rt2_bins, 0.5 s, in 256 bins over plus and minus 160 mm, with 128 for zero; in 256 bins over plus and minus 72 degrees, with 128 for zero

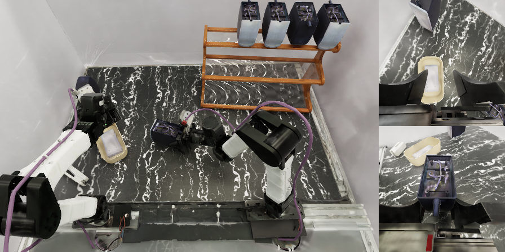R 284 44 53, 34 91 -24, 93 -37 -8, 61. L 345 309 130, 74 28 -61, 44 -89 13, 71. Camera -139 -20 849, 51 0 -86, -4 -100 -2

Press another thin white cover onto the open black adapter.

0 128 128 128 128 128 128 143 134 127 127 127 125 128 61
